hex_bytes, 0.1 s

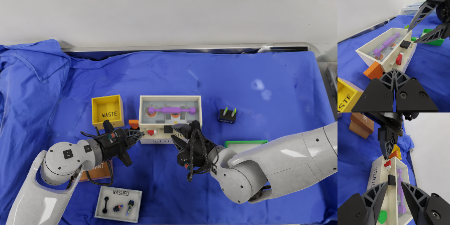R 22 708 224, -63 49 60, 0 -77 64, 33. L -89 746 226, 67 58 47, 53 8 -85, 0. Camera 825, 0 93 37, 100 0 0

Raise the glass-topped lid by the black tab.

7FD7FC83E8008008009F1800800800800800800FFF
